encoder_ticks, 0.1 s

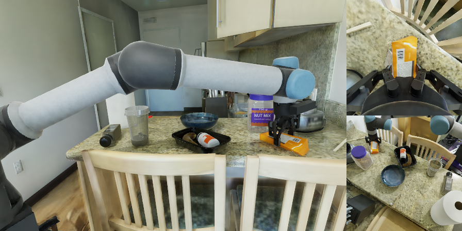R joints -229 -21 31 -106 -89 79, 700 -591 23, 8 -6 -99, -79 60 -10, 64. Camera -104 -578 331, 84 48 -26, 49 -87 -6
-557,1806,2405,843,1037,2942,64

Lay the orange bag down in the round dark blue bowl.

-556,1798,2403,854,1037,2942,64
